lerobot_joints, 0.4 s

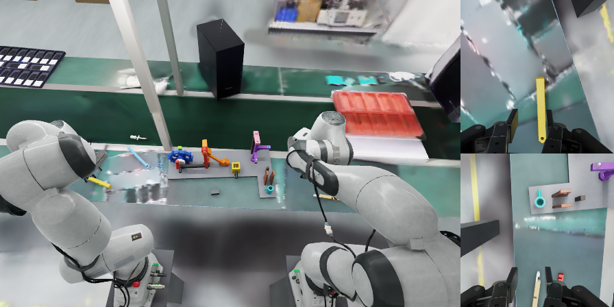R joints -2 -27 10 -155 5 128 -86, 369 -299 261, 0 0 -100, 100 -1 0, 37. L joints 24 8 11 -143 -4 152 151, 390 623 126, 1 0 -100, -92 40 -1, 38. Camera -132 6 1185, 53 0 -85, 4 -100 2
{"right_j1.pos": -2.0, "right_j2.pos": -27.0, "right_j3.pos": 10.0, "right_j4.pos": -155.0, "right_j5.pos": 4.8, "right_j6.pos": 127.9, "right_j7.pos": -86.1, "right_grip.pos": 41, "left_j1.pos": 23.9, "left_j2.pos": 8.0, "left_j3.pos": 10.8, "left_j4.pos": -142.6, "left_j5.pos": -4.1, "left_j6.pos": 151.6, "left_j7.pos": 151.4, "left_grip.pos": 42}

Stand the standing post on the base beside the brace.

{"right_j1.pos": -2.0, "right_j2.pos": -27.0, "right_j3.pos": 9.9, "right_j4.pos": -155.0, "right_j5.pos": 4.9, "right_j6.pos": 128.0, "right_j7.pos": -86.2, "right_grip.pos": 41, "left_j1.pos": 28.6, "left_j2.pos": 20.8, "left_j3.pos": 10.2, "left_j4.pos": -134.5, "left_j5.pos": -7.6, "left_j6.pos": 155.6, "left_j7.pos": 154.4, "left_grip.pos": 43}
